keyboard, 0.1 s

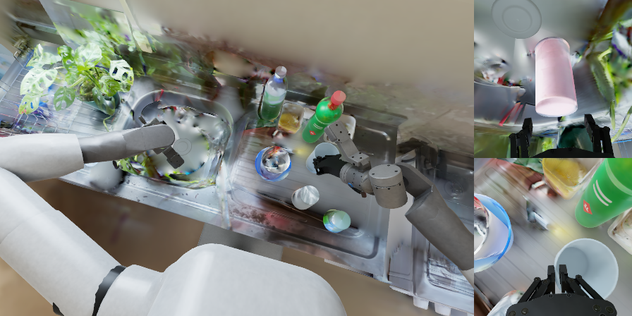R 255 691 219, -25 83 49, 88 -2 48, 6. L -306 756 346, -37 83 42, -74 0 -67, 71. Camera 923, 0 95 31, 100 0 0

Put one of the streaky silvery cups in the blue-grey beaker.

R> r6 w1 x6
